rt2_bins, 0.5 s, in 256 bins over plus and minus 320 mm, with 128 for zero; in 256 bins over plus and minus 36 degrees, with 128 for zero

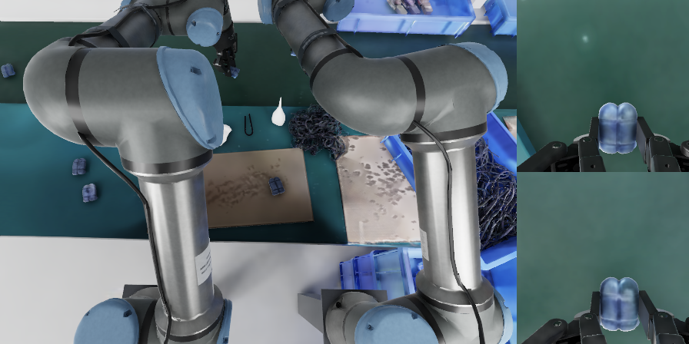R 837 -127 38, 1 9 -100, -12 -99 -9, 35. L 739 96 39, -3 -8 -100, 95 -30 0, 34. Camera 91 -14 769, 37 1 -93, 2 -100 -1

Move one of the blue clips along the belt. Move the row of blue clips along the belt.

0 123 113 129 128 128 128 217 128 143 128 128 128 128 217
